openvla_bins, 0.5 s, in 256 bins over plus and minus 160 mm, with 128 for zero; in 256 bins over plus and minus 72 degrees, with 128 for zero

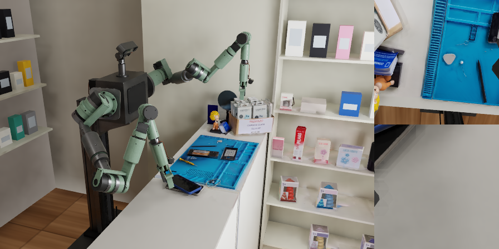R -78 255 1512, 27 94 22, 32 13 -94, 75. L 309 -148 1996, -1 95 33, -23 32 -92, 75. Camera 804, 0 -94 -34

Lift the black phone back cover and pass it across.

128 128 128 128 128 128 255 149 136 110 133 146 128 255
